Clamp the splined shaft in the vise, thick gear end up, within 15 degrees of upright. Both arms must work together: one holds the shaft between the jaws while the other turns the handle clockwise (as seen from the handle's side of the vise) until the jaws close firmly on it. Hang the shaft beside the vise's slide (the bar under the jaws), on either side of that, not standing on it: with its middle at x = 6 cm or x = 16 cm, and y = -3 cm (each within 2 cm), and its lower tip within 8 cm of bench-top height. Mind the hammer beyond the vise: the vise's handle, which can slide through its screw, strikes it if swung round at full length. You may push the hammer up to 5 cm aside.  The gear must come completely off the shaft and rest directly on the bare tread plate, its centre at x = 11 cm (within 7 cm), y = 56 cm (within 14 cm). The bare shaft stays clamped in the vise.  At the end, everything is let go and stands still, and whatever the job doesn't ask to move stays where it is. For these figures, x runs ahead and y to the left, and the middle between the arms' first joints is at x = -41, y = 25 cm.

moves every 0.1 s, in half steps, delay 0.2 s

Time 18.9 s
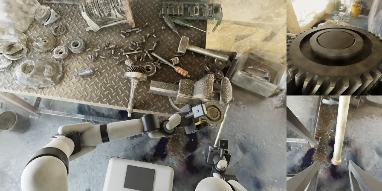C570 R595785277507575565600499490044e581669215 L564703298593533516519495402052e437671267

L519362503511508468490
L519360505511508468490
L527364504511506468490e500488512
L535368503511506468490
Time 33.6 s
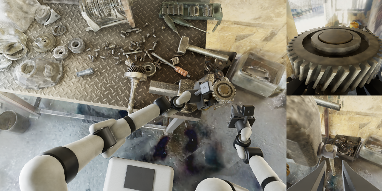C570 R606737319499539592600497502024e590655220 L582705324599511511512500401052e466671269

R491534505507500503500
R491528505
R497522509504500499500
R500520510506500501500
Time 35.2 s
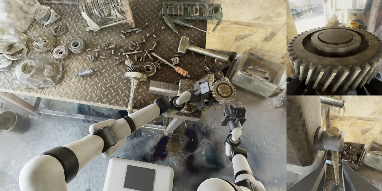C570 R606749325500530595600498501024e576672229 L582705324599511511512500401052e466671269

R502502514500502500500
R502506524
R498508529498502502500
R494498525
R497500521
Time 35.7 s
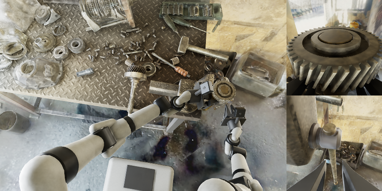C570 R607751327501530595600498500024e574673232 L582705324599511511512500401052e466671269

R500504516
R497504517
R491502518
R497502517
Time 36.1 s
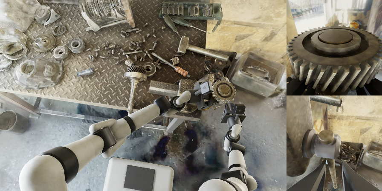C570 R607751330501530595600498499024e570674237 L582705324599511511512500401052e466671269

R500504514
R494506515
R491506507
R492508499
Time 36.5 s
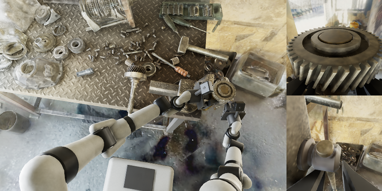C570 R608751333501530595600497499024e567675239 L582705324599511511512500401052e466671269

R496504499
hold
hold
hold
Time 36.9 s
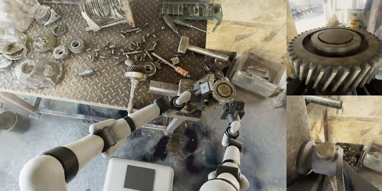C570 R608751333502530595600498499024e566676240 L582705324599511511512500401052e466671269

hold
hold
R498502500500500500475
R498502500500500500475
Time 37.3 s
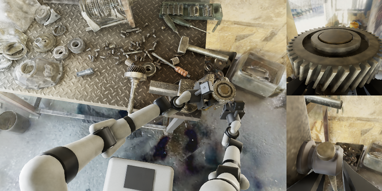C570 R608751333502530595600498499024e566676240 L582705324599511511512500401052e466671269

R500504498500502500484
R500502498500500500484
R498504498500500500484
R490500504492496503490
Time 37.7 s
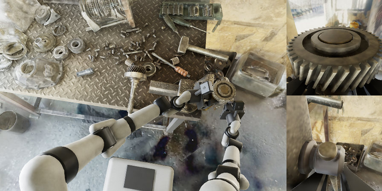C570 R607751333501530595600498499017e567675240 L582705324599511511512500401052e466671269

R495504495484496502490
R500500490472490502488
R500498490466488505488
R502496488464486506488
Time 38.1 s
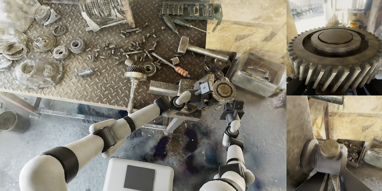C570 R607752332500539592600500500013e571669241 L582705324599511511512500401052e466671269

R502496486465488507490
R502494486465492507490
R502492488465492509490
R502490488465494509490
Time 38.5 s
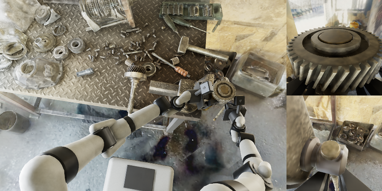C570 R606753329491561579600505508013e578658241 L582705324599511511511500401052e466671269

R502490488465494511490
R502488490465496511490
R497486492468494513490
R499484492466494513490
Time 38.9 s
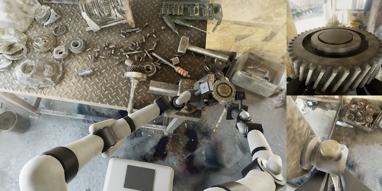C570 R605753326483578560599513511013e579651245 L582705324599511511511499401052e466671269

R497484492466494515490
R497484494466496515490
R498488500481498509490
R499492504
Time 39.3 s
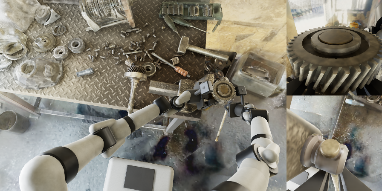C570 R604751322473589537596525511013e575648252 L582705324599511511511499401052e466671269

R501494506
R503492508
R503492508
R505492505
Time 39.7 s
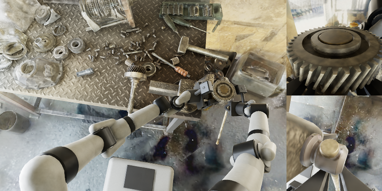C570 R604751322472590534596526511013e573648255 L582705324599511511511499401052e466671269

R505492505
R503492508
R503494506
R503496504
R502496502
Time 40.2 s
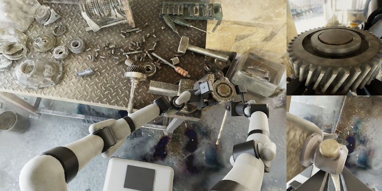C570 R604751322472590534596526511013e573648255 L582705324599511511511499401052e466671269

R503496504
R501494506
R502496502
hold
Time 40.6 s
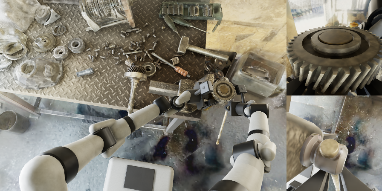C570 R604751322472590534596526511013e573648255 L582705324599511511511499401052e466671269

R501496504
R501496504
R502498502
hold
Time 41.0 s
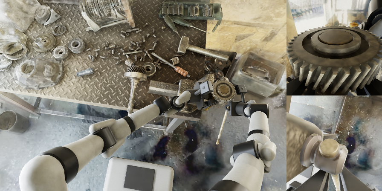C570 R604751322472590534596526510013e573648255 L582705324599511511511499401052e466671269

R502498500502500500514
R502498500502502500513
R501498504500500500512
hold
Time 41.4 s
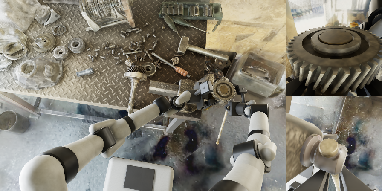C570 R604750323471589536596528509023e573648255 L582705324599511511511499401052e466671269

R495508493
R495508493
R502502498
R497522482503504495500
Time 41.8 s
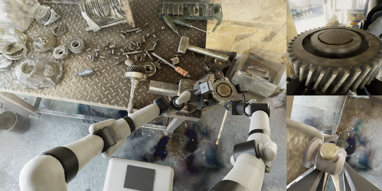C570 R604750323471589535596527510025e573647255 L582705324599511511511499401052e466671269

R501524478505506493500
R501536465505510491500
R499520482505508495500
R505522477507510491500
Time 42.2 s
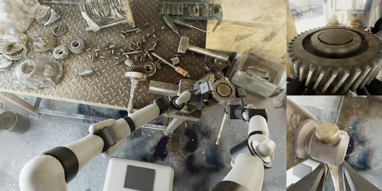C570 R603756318475589538597524507025e573647254 L582705324599511511511499401052e466671269

R511532468510512488500
R506552446508514487500
R504560437506514489500
R500560437507512491500
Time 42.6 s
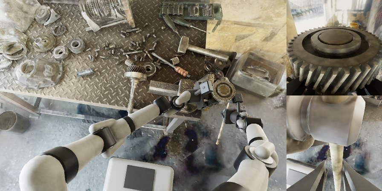C570 R603761314485587546599516502025e575649249 L582705324599511511511499401052e466671269

R501558441509512491500
R499558443507512491500
R495562442505512491500
R495562444505512491500
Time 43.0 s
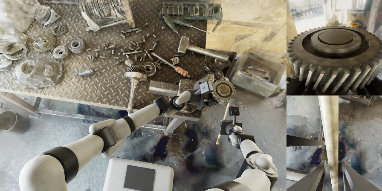C570 R603772304495585553599509495025e577656242 L582705324599511511511499401052e466671269

R491554455503510493500
R490554459503506495500
R493548467505504495500
R491548465501504496500
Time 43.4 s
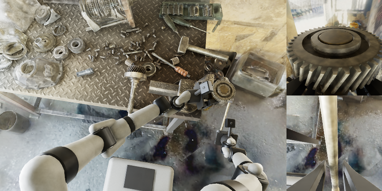C570 R603782296503583556599504489025e574664239 L582705324599511511511499401052e466671269

R484536474
R485528482500500500500
R492522487
R492524485502502500500
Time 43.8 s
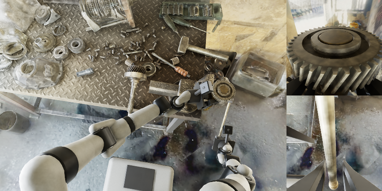C570 R603788291507582557599501486025e568671239 L582705324599511511511499401052e466671269

R485526484
R484522486
R488518486
R494516487
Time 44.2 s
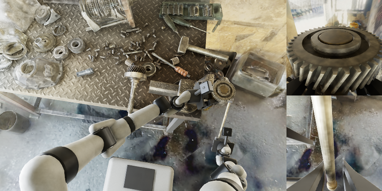C570 R603791289508581558599500485025e565674240 L582705324599511511511499401052e466671269

R494514489500500500500
R500514486
R502514484
R500510488
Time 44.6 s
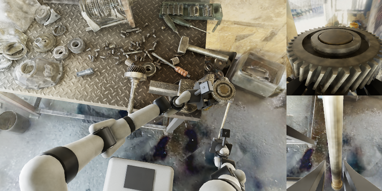C570 R601794288507580559599502485025e565676238 L582705324599511511511499401052e466671269

R500506490
R501502494
R503500495
R504500497
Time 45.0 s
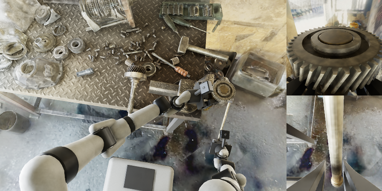C570 R601795287507581559599502486025e566677236 L582705324599511511511499401052e466671269

R504500497
R504500497
hold
hold
